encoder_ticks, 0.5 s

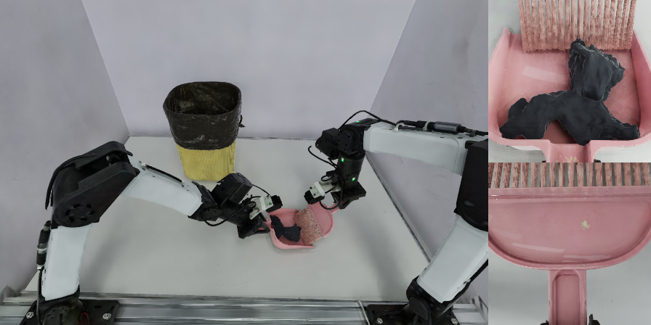R joints 27 99 78 -72 7 -73, 275 -281 121, 0 -14 -99, 98 19 -2, 21. L joints -57 118 68 7 17 15, 238 -61 49, 13 -73 -67, -98 -18 0, 26. Camera -172 11 655, 76 -1 -65, 1 -100 2
2357,3172,2934,1227,2130,1214,21,1396,3396,2817,2125,2237,2219,26

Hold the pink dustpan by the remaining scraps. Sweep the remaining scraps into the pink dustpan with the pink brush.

2357,3180,2956,1222,2126,1226,0,1395,3395,2815,2120,2231,2216,0
